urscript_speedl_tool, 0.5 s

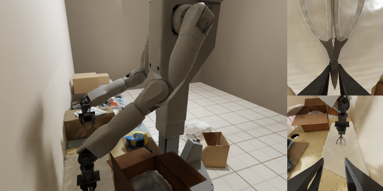R -342 550 948, 35 38 -86, -93 1 -37, 45. L -258 731 626, 2 100 -6, 95 0 32, 19. Base. Camera 745, 0 34 94, 100 0 0

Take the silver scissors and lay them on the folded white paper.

speedl(in_tool([0.003, 0.002, -0.002, -0.01, 0.01, 0.00]), a=5) # right
rq_move(0) # right
speedl(in_tool([0.019, 0.002, -0.058, -0.03, -0.02, 0.00]), a=5) # left
rq_move(255) # left
set_base([0.000, 0.000, 0.000])
